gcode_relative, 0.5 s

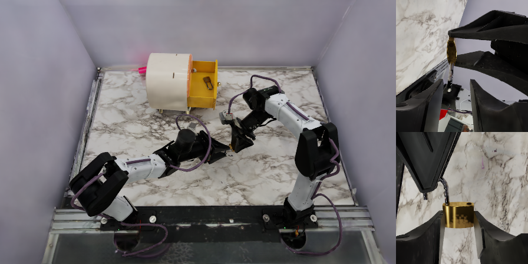R 252 -101 128, -35 65 -67, 94 23 -27, 37. L 224 -57 146, 41 -84 -36, 34 -23 91, 34. Camera -154 49 962, 49 -1 -87, -1 -100 0

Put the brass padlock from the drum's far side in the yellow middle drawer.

T1 G91 G1 X0.6 Y-0.9 Z-0.6 A-0.2 B0.0 C-0.2 S0.0
T2 G91 G1 X-0.2 Y-0.7 Z-0.3 A-0.1 B-0.2 C-0.1 S0.0
